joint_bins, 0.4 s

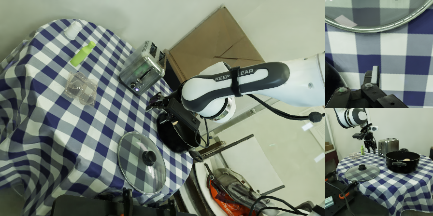R joints 22 14 -20 -145 -1 165 19, 497 0 106, 13 -6 -99, 28 96 -2, 72. Camera 6 495 508, 63 -63 -45, -14 -67 73

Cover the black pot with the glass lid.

119 99 120 91 107 122 127 209
